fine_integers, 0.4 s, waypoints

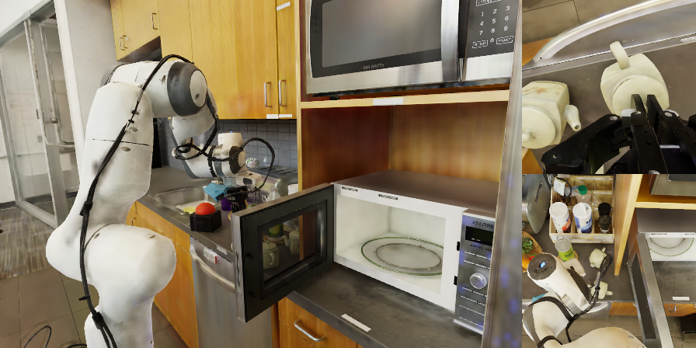R 554 223 94, 8 -4 -100, 43 90 0, 9. Camera -231 -559 504, 74 65 -19, 65 -76 -4
55406,22333,9361,6791,29745,-265,950

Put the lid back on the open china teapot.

55541,22104,8884,6813,29639,-397,41
